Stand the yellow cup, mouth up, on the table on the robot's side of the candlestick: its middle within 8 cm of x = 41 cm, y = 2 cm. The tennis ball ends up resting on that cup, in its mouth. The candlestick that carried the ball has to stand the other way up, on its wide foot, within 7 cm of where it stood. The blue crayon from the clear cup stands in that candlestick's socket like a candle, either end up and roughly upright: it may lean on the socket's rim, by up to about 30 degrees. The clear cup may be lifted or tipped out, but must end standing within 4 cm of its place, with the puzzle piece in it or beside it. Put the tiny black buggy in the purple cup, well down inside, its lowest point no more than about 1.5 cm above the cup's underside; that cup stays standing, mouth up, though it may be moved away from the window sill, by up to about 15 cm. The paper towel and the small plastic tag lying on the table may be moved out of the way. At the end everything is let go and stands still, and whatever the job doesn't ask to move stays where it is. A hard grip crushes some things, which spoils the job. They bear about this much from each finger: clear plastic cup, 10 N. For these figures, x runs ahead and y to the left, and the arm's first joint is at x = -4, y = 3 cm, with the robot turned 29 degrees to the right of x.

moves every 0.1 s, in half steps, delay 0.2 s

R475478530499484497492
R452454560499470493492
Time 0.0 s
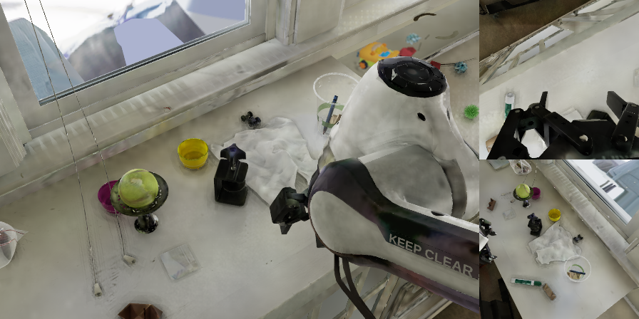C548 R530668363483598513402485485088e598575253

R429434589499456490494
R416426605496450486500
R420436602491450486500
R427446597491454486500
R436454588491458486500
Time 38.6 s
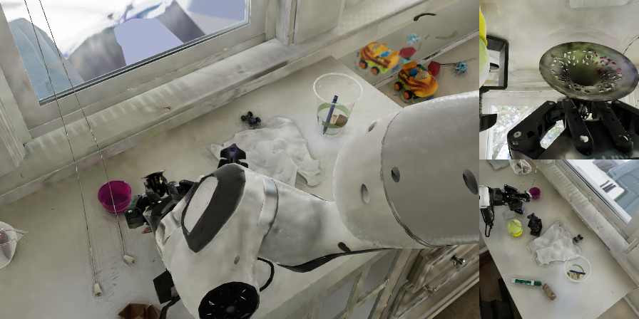C548 R468668388464543583408500460024e569568294

R505518503
R505514503
R505510503
R505510503
R505510503
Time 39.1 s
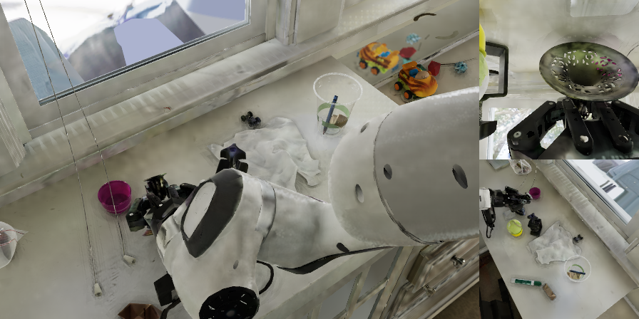C548 R468670388464542583408500461024e569568296

R505510503
R506512501
R505512498
R505512498
R505512498
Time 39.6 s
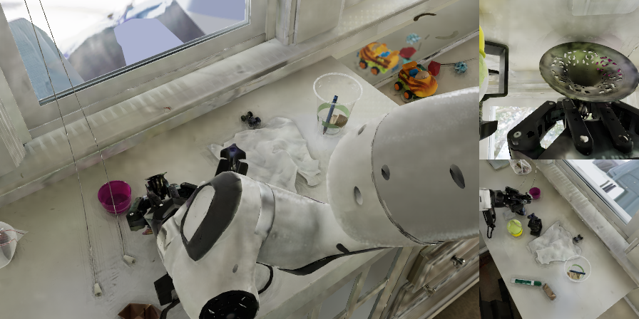C548 R468670389464540584408500461024e568568296

R505512498
R505512498
R505512498
R504512497
R504512497496502498514
R505512498496502498510
R505514498496502498510
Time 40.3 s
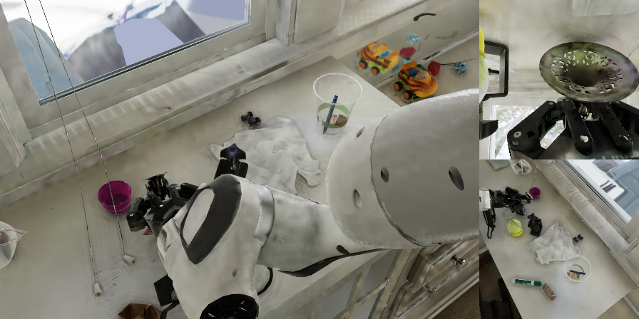C548 R468670389464539585408500461024e568568296

R502506501
R494488506
R493480508
R500476487498500499500
R509474466494500499500
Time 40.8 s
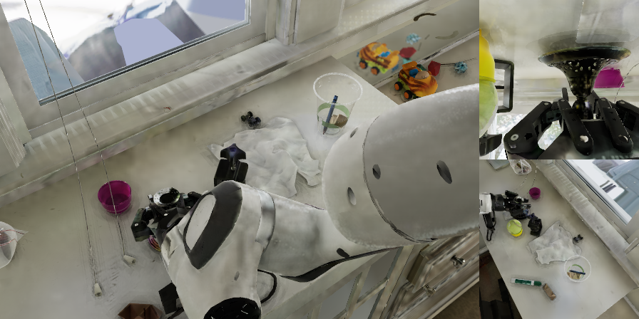C548 R469676387466543583408500462034e568569298

R520474438483500493500
R530470419475498487500
R537452411468498483500
R538440413467496482500
R531434439476496489500
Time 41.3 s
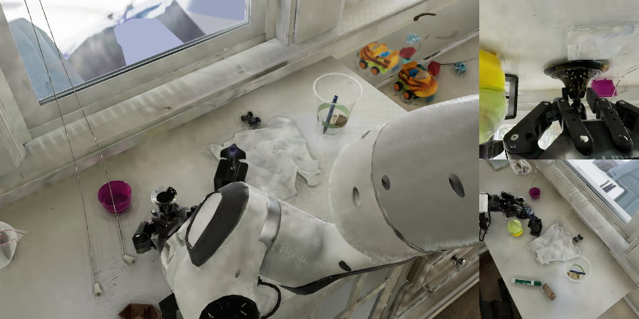C548 R472679379469555578407499463034e569568294

R545404479490494497500
R560382512498492499500
R574368535500492500500
R577358544502490501500
R572366548501488503500
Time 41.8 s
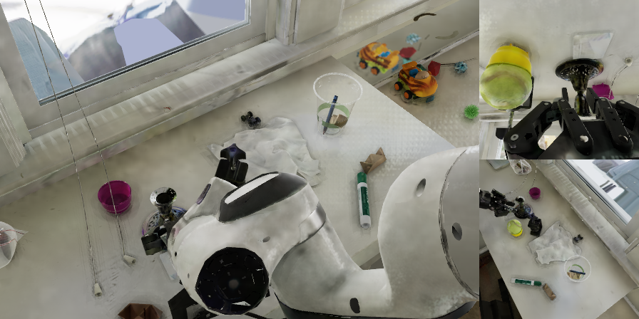C548 R480671374475569568407501464034e577567279

R565376549499486502500
R555396554495486502500
R547412560492486498500
R533434548492488498500
R524442556491488495500
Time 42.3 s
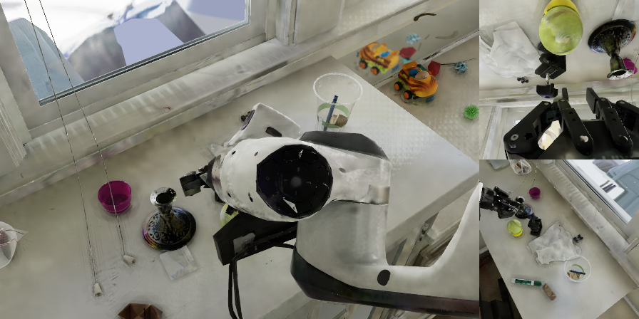C548 R494654385474572564408502461034e590567274

R520446568489486494500
R513450564491488495500
R508458577488488493500
R505468587487486491500
R501470582487486491500
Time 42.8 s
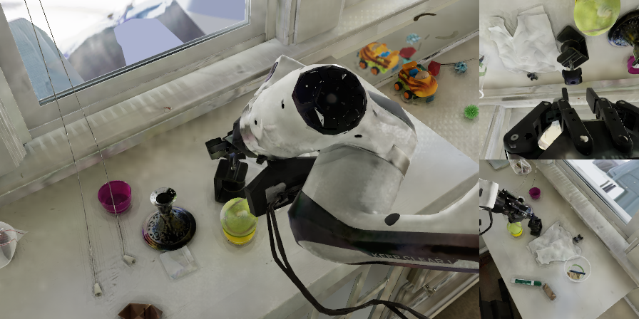C548 R502650395475578557410502457034e596567280

R498476592485486490500
R496484600482484491500
R493486601482484491500
R491490609482484491500
R491492613483484489500
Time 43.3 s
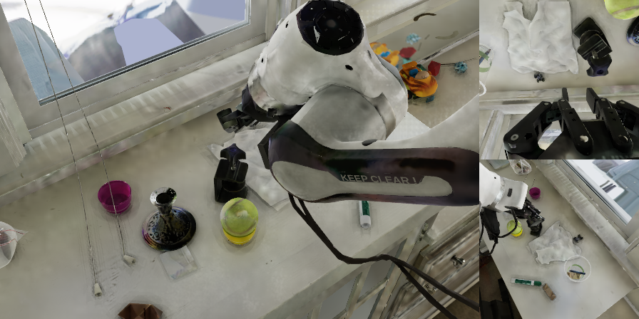C548 R505651408477586546413502451034e592567290

R488492614483484489500
R489492617483484489500
R487492620484482487500
R487492620484482487500
R488498623484482487500
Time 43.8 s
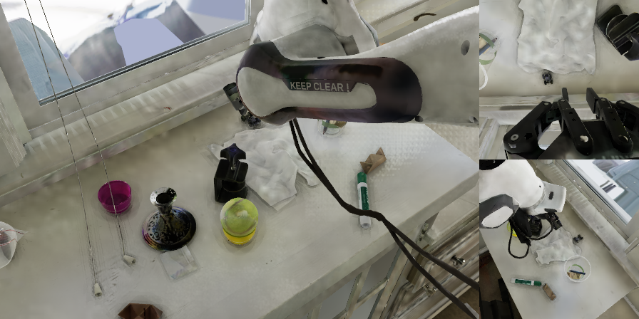C548 R508656424481593531416501445034e579568304

R490502624484482487500
R490500611487484491500
R488510589494488494500
R485514565499490497500
R482514545500490500500
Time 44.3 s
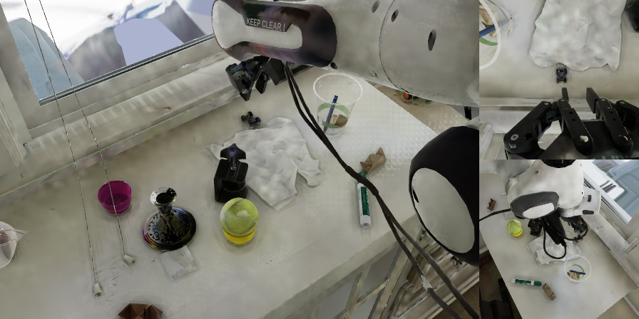C548 R509662440487598517420500440034e562575318

R482506529502492501500
R483496523504492505500
R482488520506494506500
R482484520507494508500
R484482521507494508500
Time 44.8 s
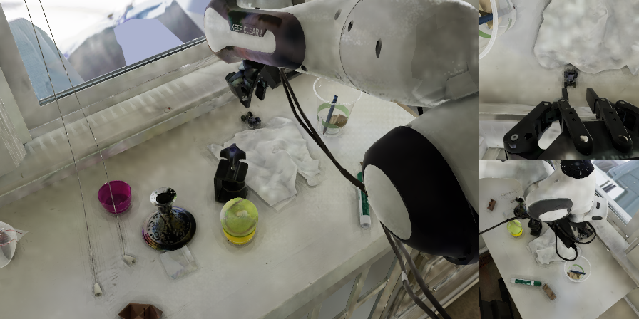C548 R510672444491599513421501438034e556581325

R484482521507494508500
R484484521510494507500
R484484521510494507500
R482478520510494507500
R483474518509494509500
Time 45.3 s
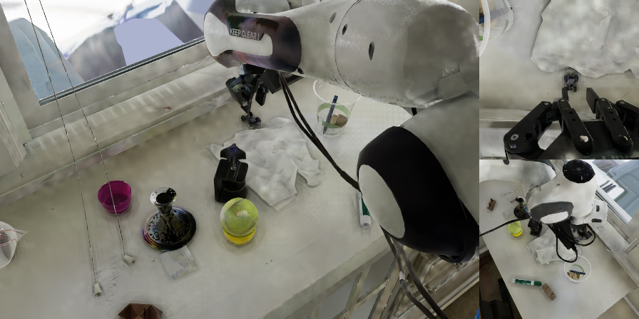C548 R510675444491599512421501438034e555582326

R485470519510494510500
R484468521510494510500
R485466519511494508500
R483466518510494507500
R486470513508496507500
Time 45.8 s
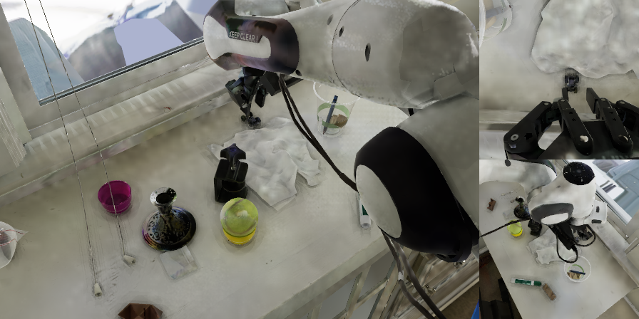C548 R510676444491599513422501438034e555582326

R490474506503498506500
R494480503
R499488502
R500496500
hold
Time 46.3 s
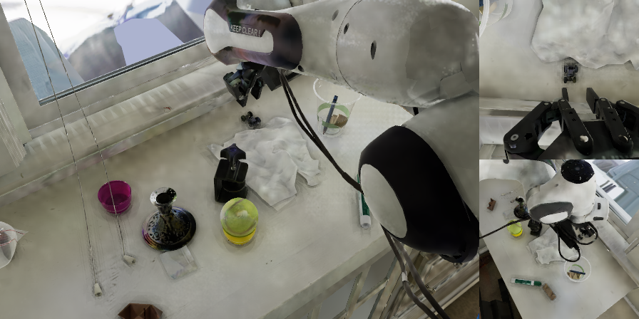C548 R508672446487598516423500436034e555582325

R501504498
R501504498
R501504498
R503504499
R501504498
R501504498
R501504498
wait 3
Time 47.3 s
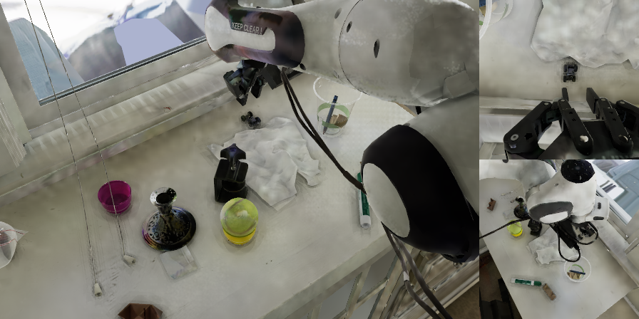C548 R508672446487598516423500436034e556581325

hold
hold
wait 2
R503522504501504498510
R504540502501508498510
R505552503503512499507
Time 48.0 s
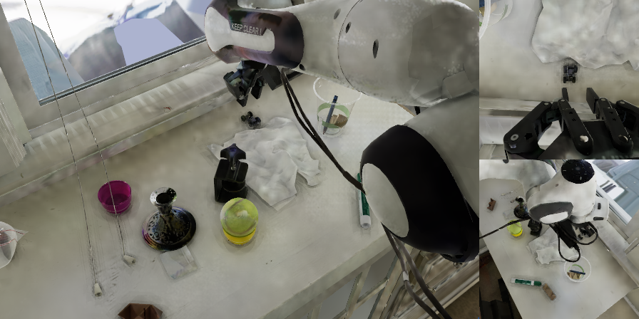C548 R508672446487598515423500436035e556582326

R503544504502510501500
R501542503504508502500
R499534502505506503500
R500530500505504503500
R500528500505504503500
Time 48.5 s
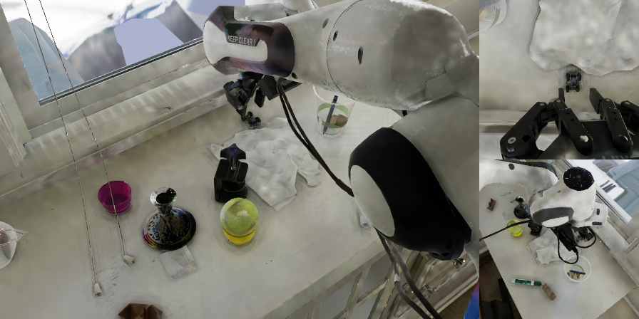C548 R509679446489598514421500439044e554583327

R500526500505502503500
R500524500505502503500
R500524500505502503500
R499522497505502503500
R498516499505502503500
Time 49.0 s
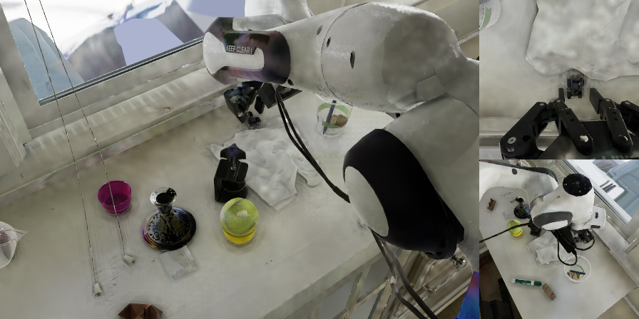C548 R509684446490598514420500440044e553584328

R498510499505502503500
R500506500504502505500
R500504500504502505500
R500504500505502503500
R500504500505500503500
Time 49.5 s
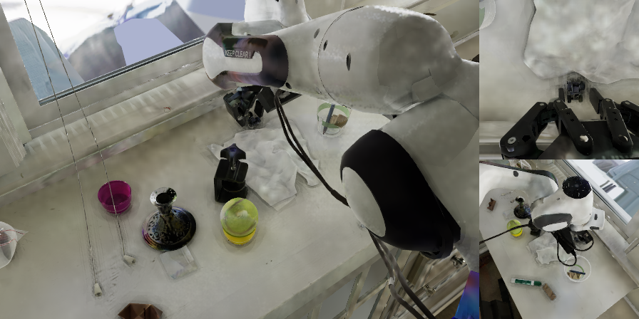C548 R509686446490598514420500440044e552585329

R499502497
R500500496
R501496494
R501494494
R501492494
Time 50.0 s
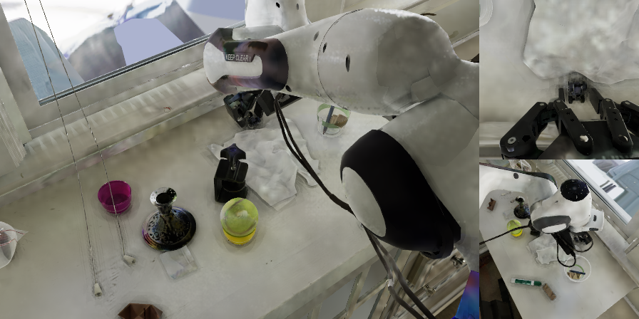C548 R508687447489598517420501440044e552585329

R501494494
R500496496
hold
hold
hold
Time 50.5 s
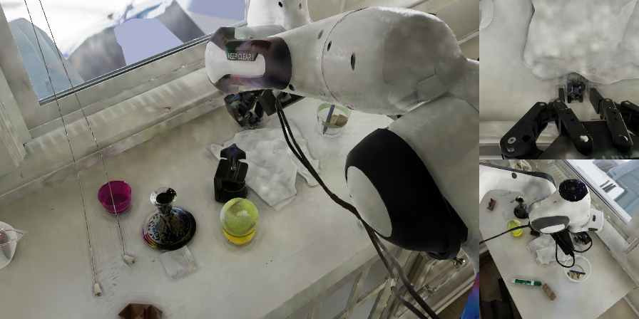C548 R509686446488598517420500441044e553584328

hold
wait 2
R501502503500500500460
R501502503500500500460
R501502503500500500460
R501502503500500500469
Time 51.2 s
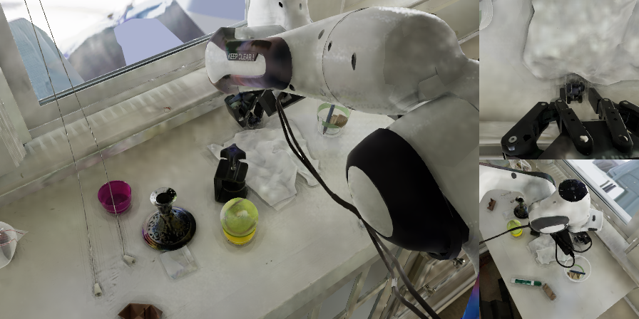C548 R509686446488598516420500440036e553584328

R501502503500500500476
R501502503500500500476
R501502503500500500476
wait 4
R493476496497502501490
R485448490495504502490
R465436472486510506490
R447428451476516510490
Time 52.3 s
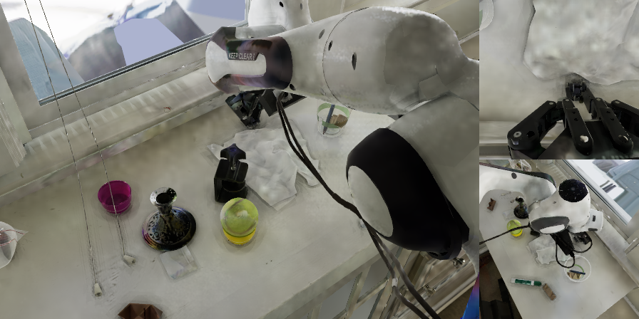C548 R509686446488598517420500440024e553584328

R448440449478518511490
R441450441475520512490
R438460435470522513490
R438464435468522512490
R433462434468522512490
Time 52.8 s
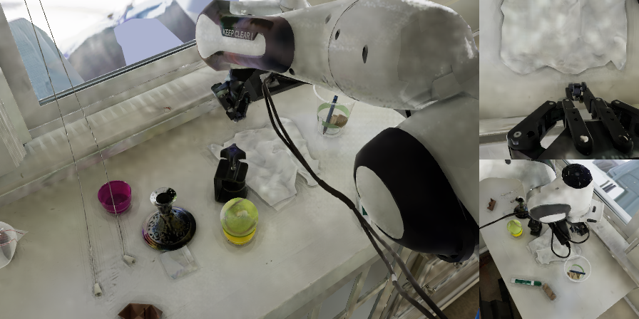C548 R500677440482598508417489446024e554582326

R433460434468524512490
R438462437469524511490
R458470455464562503490
R479476471459600496490
R472474464456590497490
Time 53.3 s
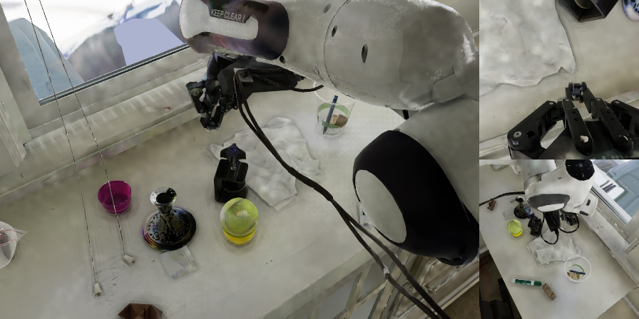C548 R488673429473596494412472461024e554582326

R455470448458566502490
R447466442463542505490
R438462435464532508490
R433460430466528509490
R437462432467524510490
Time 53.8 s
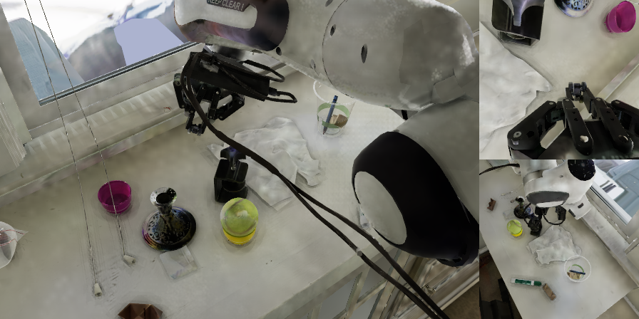C548 R481670423465592485406466507024e554582325

R436460429466522509490
R435460426465522511490
R439460431466522509490
R443468433468520508490
R450474437471518507490
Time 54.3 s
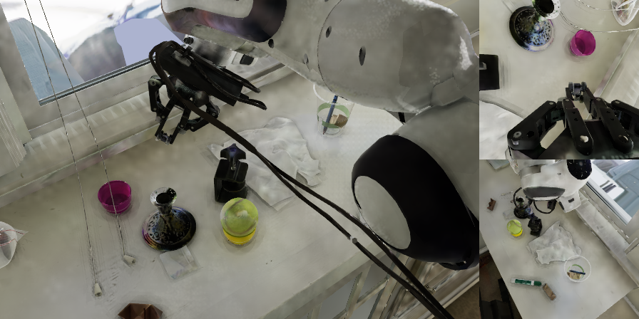C548 R468666412454585474412460526024e553582325

R457482441474516506490
R471486448478512502490
R483498457482510499490
R488506464488508498490
R490510467490506497490
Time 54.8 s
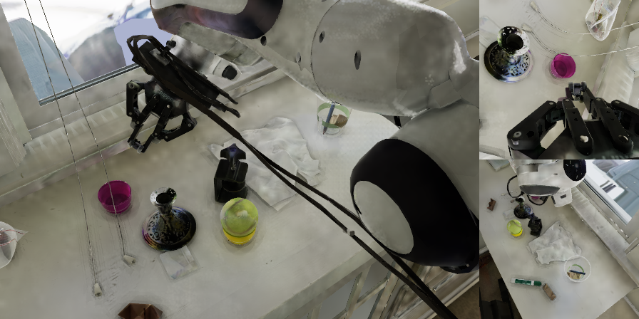C548 R458663405446578468417459538024e552582324

R490512472490506497490
R490512476493506496490
R488512480495506497490
R489514483495506497490
R488514484495506497490
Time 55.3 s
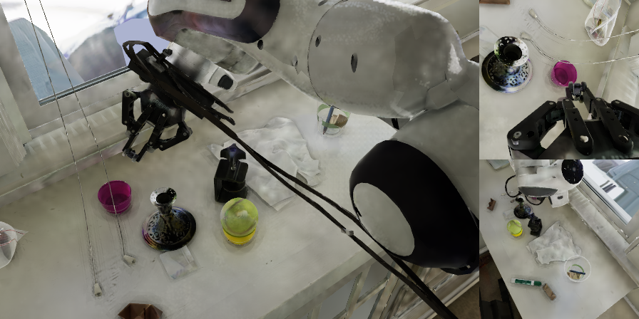C548 R456665401445576465418460540024e552582324

R491512488496506495490
R494508490497506496490
R495506493497506496490
R495504493497506496490
R496502491497506496490
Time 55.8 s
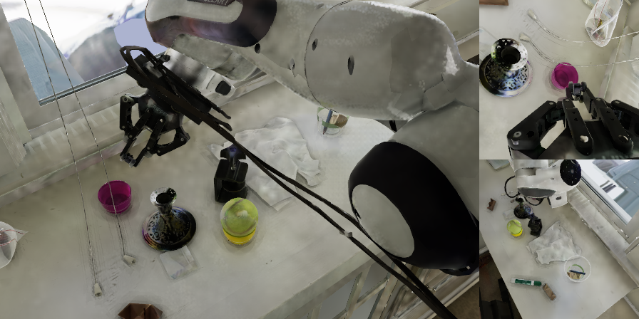C548 R455667400445576465418460541024e552582324

R496502491497504496490
R498502492497504496490
R498500495
hold
R504498500
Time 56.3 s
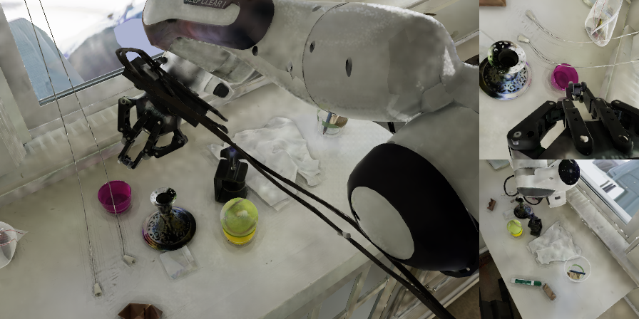C548 R454667399445576465418461543024e551582324

R504498500
R504498500
R504498500
R504498500
R504498500
R505498498
R505500498
R504500497
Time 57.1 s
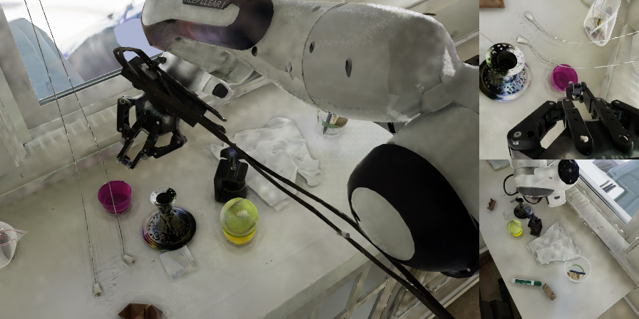C548 R454667399445576465419461544024e551582323

hold
hold
hold
hold
hold
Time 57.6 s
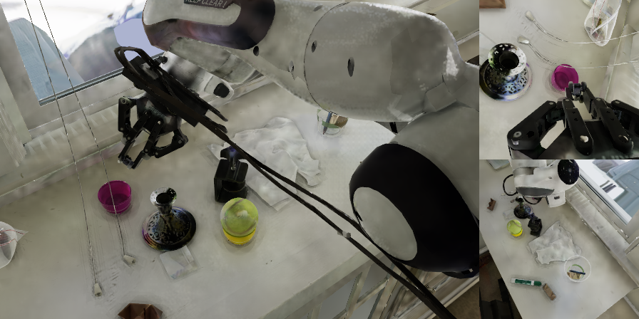C548 R455667399445576465419461544024e552582323

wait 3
R491512495
R482522491
R474534486
R465540485
R462542486
R462540491
R464536494
